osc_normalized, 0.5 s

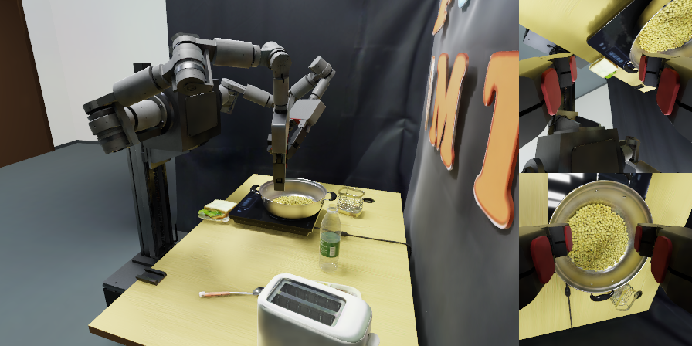R 427 -14 211, -8 36 -93, -18 91 37, 106. L 346 229 231, -37 -57 -73, 74 -66 14, 106. Camera 750 -1147 652, -32 88 -34, 94 34 0

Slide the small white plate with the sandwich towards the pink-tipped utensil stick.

[-0.461, 0.174, 0.015, -0.077, 0.322, -0.567, -1.00, 0.000, 0.000, 0.000, 0.001, 0.000, 0.002, -1.00]
